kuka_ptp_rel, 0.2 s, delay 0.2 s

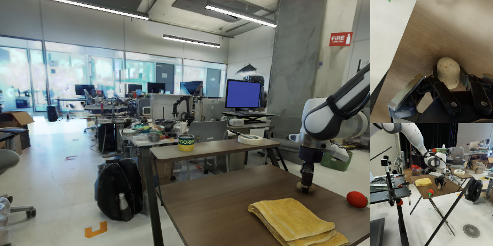R joints -23 59 9 -87 -13 145 -37, 658 -167 13, -1 1 -100, -50 87 2, 44. Camera 264 527 367, 90 -40 -18, -40 -92 4

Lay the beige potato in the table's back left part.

PTP_REL {A1 0.13, A2 -1.14, A3 -0.13, A4 -0.79, A5 0.33, A6 -0.32, A7 -0.32}
GRIP(0.0)
